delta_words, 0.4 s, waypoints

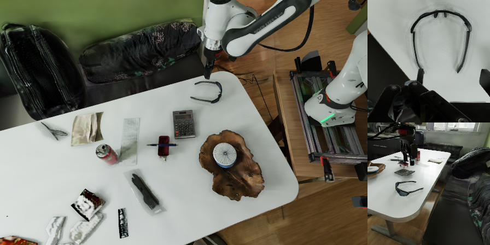R 122 707 630, 1 100 0, -28 0 -96, 77. Camera 878, 0 89 45, 100 0 0

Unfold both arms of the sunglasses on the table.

R left 2 up 1 tipaway 0 open 1
